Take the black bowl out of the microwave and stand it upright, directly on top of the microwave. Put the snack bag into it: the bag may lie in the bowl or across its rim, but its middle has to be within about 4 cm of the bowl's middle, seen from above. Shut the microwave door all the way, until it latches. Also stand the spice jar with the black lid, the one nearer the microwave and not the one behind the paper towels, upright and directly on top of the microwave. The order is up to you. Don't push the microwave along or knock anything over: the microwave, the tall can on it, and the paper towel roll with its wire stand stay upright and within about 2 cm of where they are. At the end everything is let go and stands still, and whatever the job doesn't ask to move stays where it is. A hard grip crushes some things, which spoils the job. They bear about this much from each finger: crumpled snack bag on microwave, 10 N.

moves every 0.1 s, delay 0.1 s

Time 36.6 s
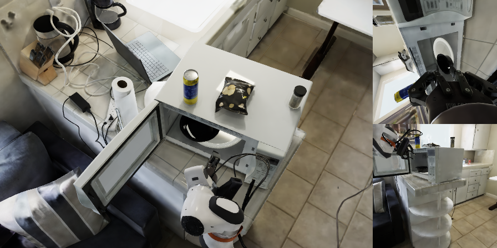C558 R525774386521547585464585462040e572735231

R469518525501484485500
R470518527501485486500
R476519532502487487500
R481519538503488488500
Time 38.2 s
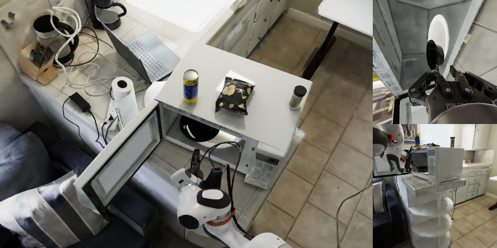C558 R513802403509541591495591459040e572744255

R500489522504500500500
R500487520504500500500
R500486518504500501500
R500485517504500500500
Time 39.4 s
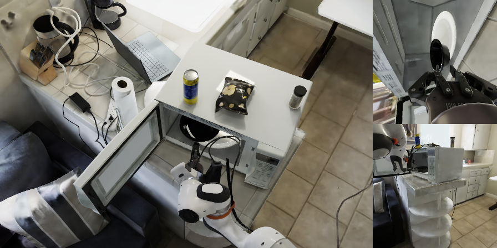C558 R512799409508537592495593463040e571746260

R501501498
R501501498
R501501498
R501501498
R501501498
R501501498
R501501498
R503505510
R504509519
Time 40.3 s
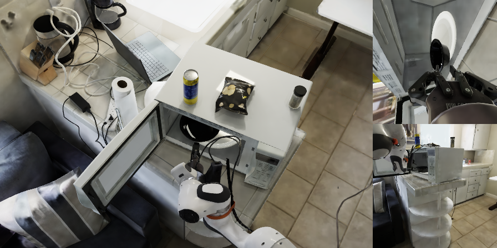C558 R512799409508537592496593463040e571746260

R504511526
R501508525
R498506526
R497504524
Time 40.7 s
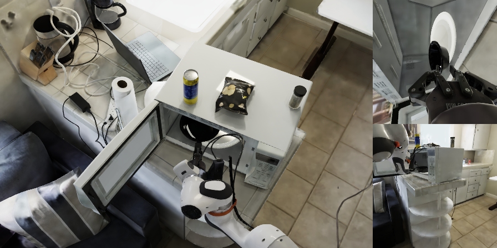C558 R515803413509539592495592462040e571748262

R498503523
R498503522
R498502520
R498501519
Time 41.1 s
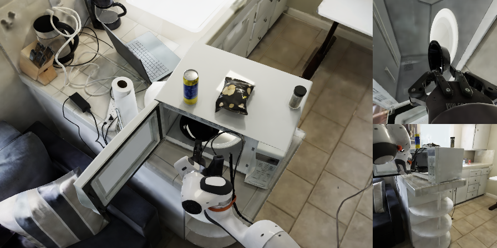C558 R515805418509539592495592461040e570751266

R498500518
R498499518
R498498516
R498497513
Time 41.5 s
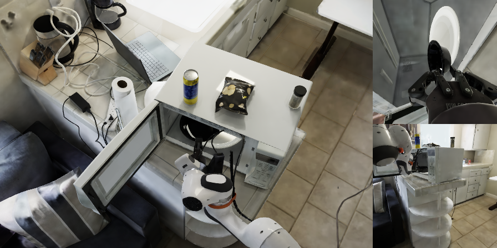C558 R515806421508539591495592461040e570752268

R497496510
R497496509502500500460
R497495508502500500460
R497495508502500499462
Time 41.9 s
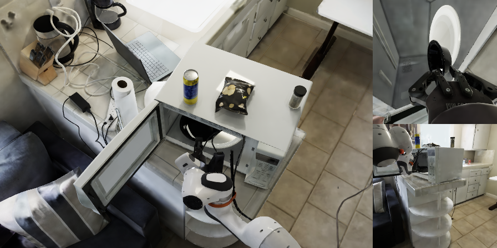C558 R516806422508539592495592461033e569753269

R497496507502500500472
R498497505502500500480
R499499502501500500490
hold
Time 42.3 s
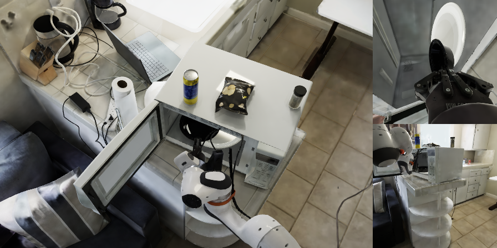C558 R515805424508538592496593463004e569754271

R500502498
R500503498
R500502498
R500502498
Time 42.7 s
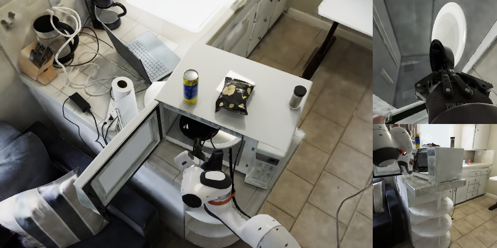C558 R515805424508537592496593463004e568754271

R500502498
R500502498
R500502498
R500502498
R500502498
R500502498
R500502498
R500502498
R499502498
R499502498
R499502498
R499502498
R499501498
R499501498
R499501498
R495483485
R492464472500501500497
R489462459500502500497
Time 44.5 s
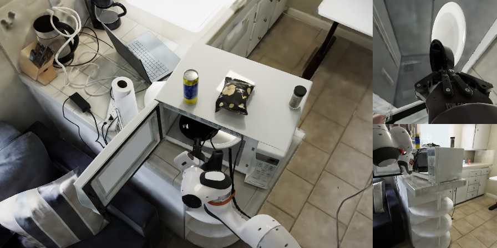C558 R514804423508537592496593463004e569752270

R490462452500504500497
R494468450501506499500
R498474462501507499500
R498475463502507499500
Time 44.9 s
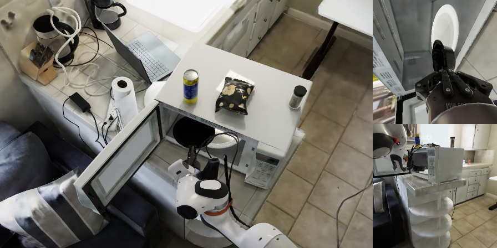C558 R508798410506539592495592461002e569744261

R498473463502508499498
R495471459503508499498
R498472467503507499498
R498472466503507499498
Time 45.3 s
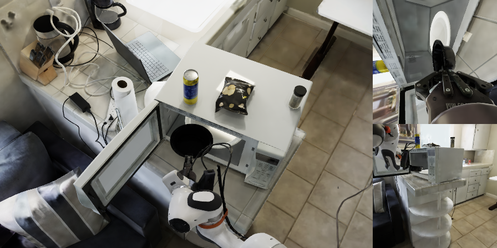C558 R505797398510540591494592461002e569738253

R498471465503507499498
R496469461503507499498
R498471469503506499498
R499468468503507499498
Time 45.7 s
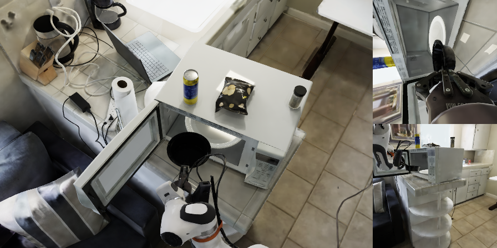C558 R502794386512540591493592460002e568733245

R499465467504507499498
R497460463504508500498
R499463471504507500498
R502449470504508500498
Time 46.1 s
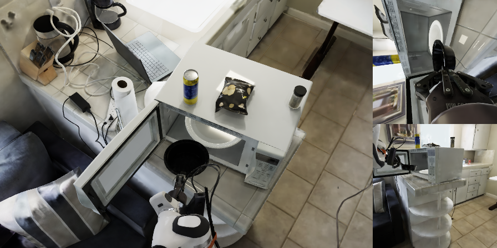C558 R499790375516541590492591460002e566729237

R504435468504510500498
R508416472504511499498
R509428481504508498498
R514423487503508498498
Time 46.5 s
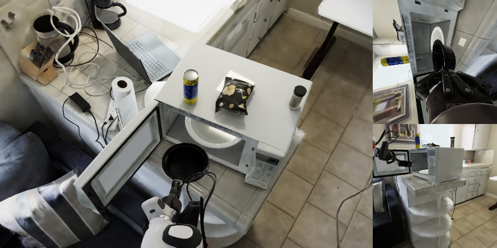C558 R497779367523540589488592462002e565726228

R518417492503508499498
R516428495502507499498
R517418497503507499498
R520414497502508499498
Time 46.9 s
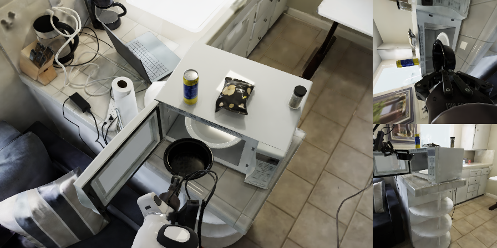C558 R499764364529539587486592463002e564726224

R518426497502506499498
R518419497502506500498
R531421498502507500498
R528434498501506500498
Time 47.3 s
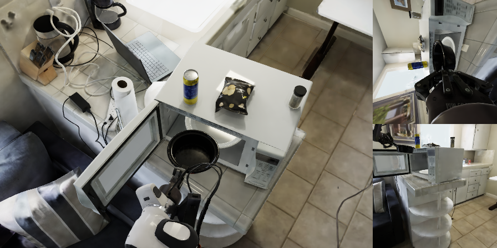C558 R502748364535538586484592465002e563725223

R538432500501506500498
R545446501501505500498
R553454502501505500498
R557463502501504500498
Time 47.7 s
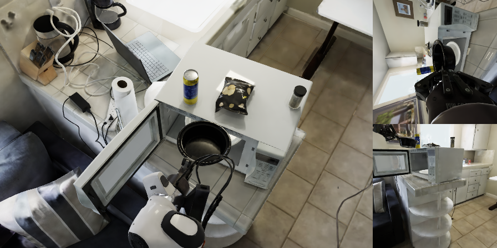C558 R511736366540538584483593466002e563725222

R546471500
R545474502
R546475504502500500498
R551475507
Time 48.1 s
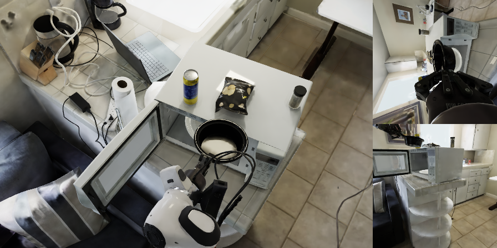C558 R524735367543540581481592465002e565728219

R544475506503500499498
R545475506503500499498
R547474506504500499498
R552474508504500499498
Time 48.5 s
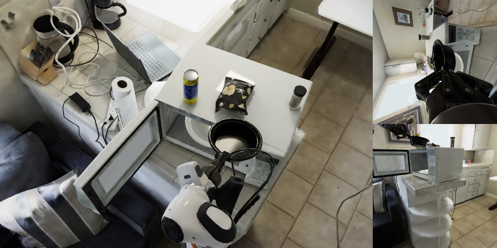C558 R535736370545541580480591465002e568730218

R544474506504499499498
R547476506503499499498
R551479508503500499498
R555479509503500499498
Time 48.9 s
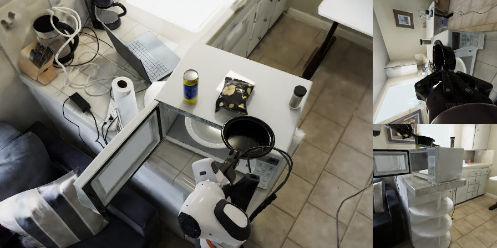C558 R546736372546540579479592466002e570733216

R545478506503500499498
R544479511503500499498
R544481516503500499498
R540482517
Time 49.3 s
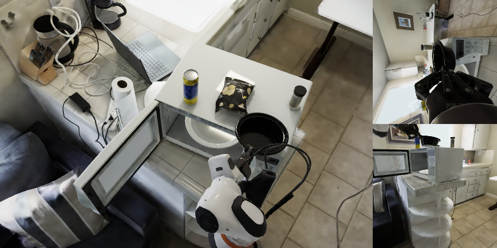C558 R558736376547540579479592467002e571735217

R536484525
R531485529
R523485526
R521489525
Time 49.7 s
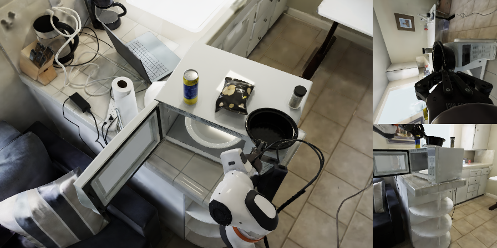C558 R566737381548539579479592468002e573736220

R519492522
R518494518
R515498513
R513500509
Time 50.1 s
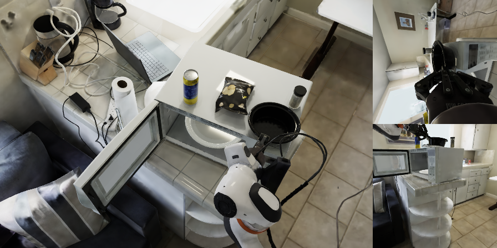C558 R569738387547538580479593469002e573737224

R511502506
R510502504
R510504503
R509506503
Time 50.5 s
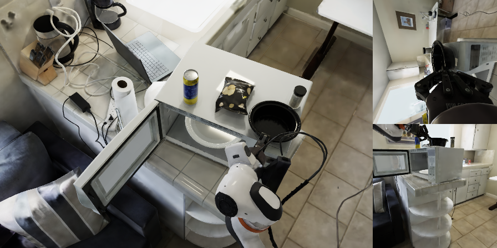C558 R570738388547536580481593469003e574737225

R509508502
R508510502
R508510501
R508508501
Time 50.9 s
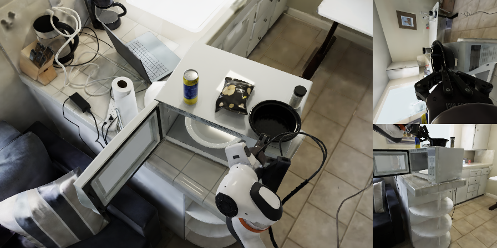C558 R570740388547536581482593469003e574738225

R507506500
R507504500
R507504500
R507504500
R507504500
R507504500
R507504500
R507504500
R507504500
R507504500
R507504500
R504502500499501502523
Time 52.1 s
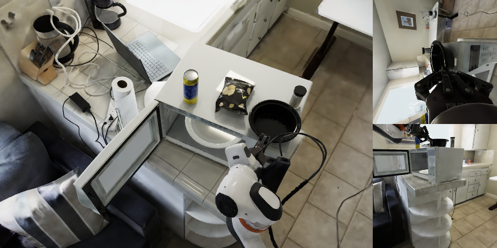C558 R570740389547536580482593469003e574738225

R500500500499501502523
R500499500499501502522
R501493500500501502513
R492476486501502502505
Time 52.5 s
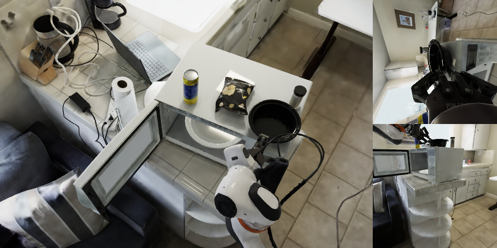C558 R569743389547537580482593467024e574738225

R483459472501502502500
R480445489500500502500
R484435509500498501500
R492447530497494501500
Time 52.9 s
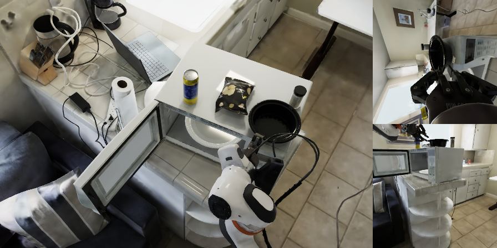C558 R562737386545538581480592467026e573736225

R495458544496491501500
R495467551495488502500
R499474542497490502500
R500475543497489502500
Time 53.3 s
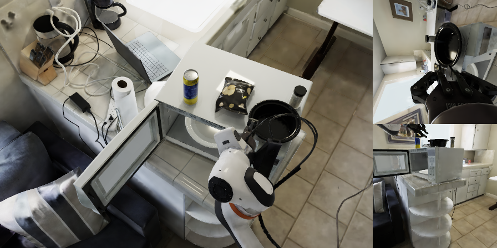C558 R558731396538543582483590461026e571734235

R500475543497487502500
R498474547496485502500
R499475540497488502500
R498477543497487503500
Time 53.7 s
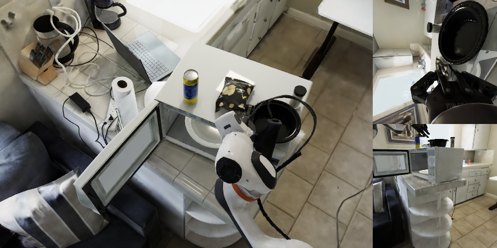C558 R555729408529547583487588455026e570736246

R497478545497486503500
R497479550497484504500
R499481542498487504500
R499484544498486505500
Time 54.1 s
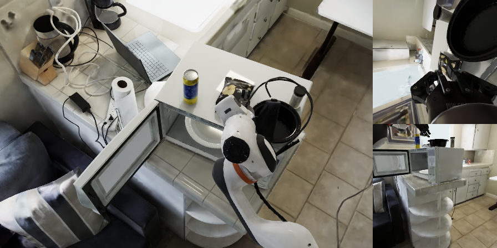C558 R551727419520551584492586449026e566738258

R499487546497486505500
R499488548496485505500
R501490542496487504500
R503500535496490504500
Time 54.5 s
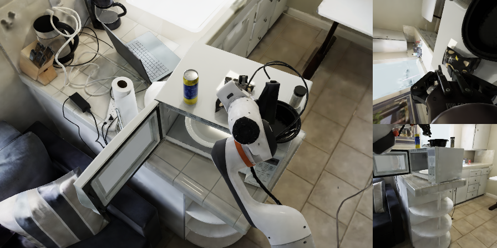C558 R548725431509554584497584446026e561742271

R505507527497493504500
R508511521498494504500
R509512516498495504500
R509509513498496503500
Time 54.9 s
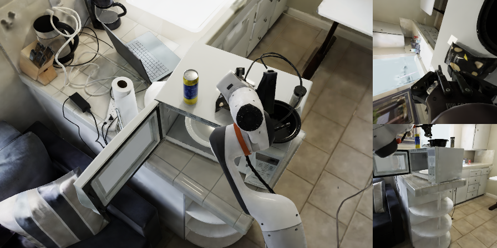C558 R546727439503556583500583444026e556745280

R509506511499496503500
R508504510499496503500
R507504509499496503500
R507504509499497503500
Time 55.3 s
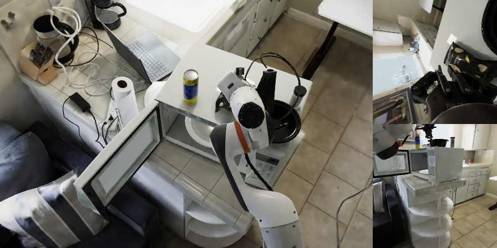C558 R546730442502557582500582443026e555747282

R507505509499497503500
R508502507499497503500
R508500505500497503500
R509498503500498503500
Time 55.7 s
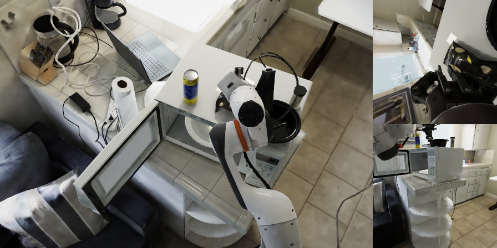C558 R546732443501557582501582443026e553748284

R509498502500498503500
R509497502500498503500
R508497502500498503500
R507498502500498503500
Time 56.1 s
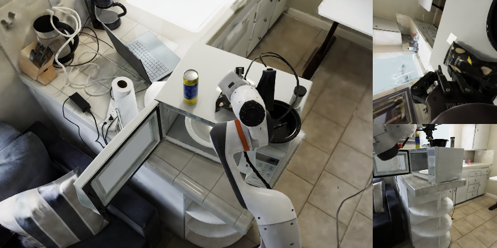C558 R547732444500557582501582443026e553749284

R503498502
hold
hold
R498500499
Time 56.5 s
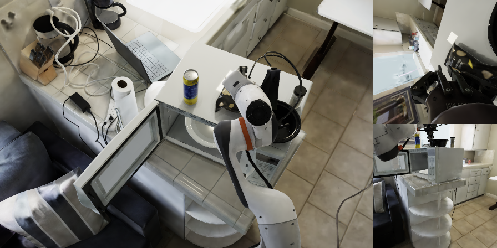C558 R549732444498557582499582443026e553750285

R499500498
R500500498
R501500498
hold
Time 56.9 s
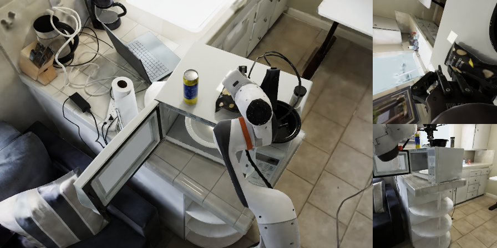C558 R548732444497557582499582443026e552750285

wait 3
R502508498
R503516498
R503524498
R504530498
R503523499
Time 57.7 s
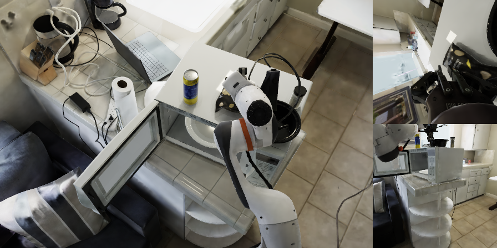C558 R548735444497558581500581441026e554751285

R502514500
R500506500503502499500
R500503501503502499500
R495503491502504499500
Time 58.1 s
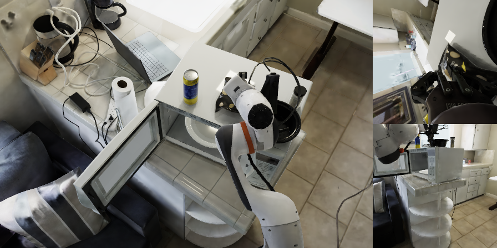C558 R549739444496559581501581441026e556752284

R490503481502506500500
R486503471501508500500
R484503465500509500500
R484503461499509499500
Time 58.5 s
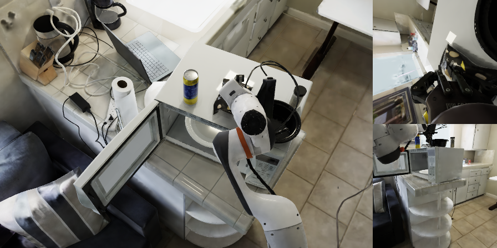C558 R546739440499557582498582443026e560751279

R484503460499509499500
R489503469499507499500
R491504471499507499500
R492504474499507499500
